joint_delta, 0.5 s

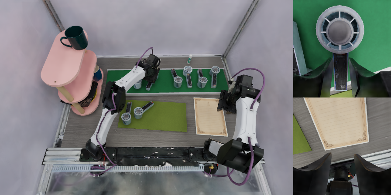R joints -22 67 66 -69 -2 -4, 197 -377 184, 32 -9 -94, -30 -96 0, 43. L joints -33 141 127 -46 -5 -9, 480 0 64, 46 -21 -86, -40 -92 1, 29. Camera -166 16 966, 49 2 -87, 0 -100 -2

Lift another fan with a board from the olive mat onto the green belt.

R500500500500500500501 L508524566485489502486
